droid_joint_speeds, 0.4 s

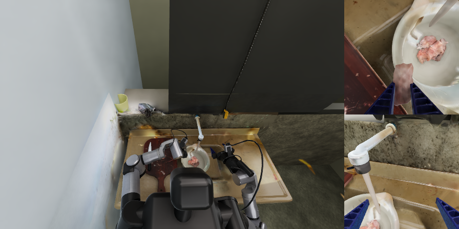R joints 4 -37 -30 -136 -60 57 -96, 437 -320 306, 92 26 -29, 28 -96 1, 103. L joints -78 28 -53 -92 57 84 48, 443 -60 182, 35 -27 -90, -55 -83 3, 25. Camera -76 64 1216, 68 -4 -73, -3 -100 3

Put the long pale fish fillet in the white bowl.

[0.00, 0.00, 0.00, 0.00, 0.00, 0.00, 0.00, 0.00, 0.03, -0.33, -0.23, 0.06, -0.23, -0.47, 0.40, 0.78]
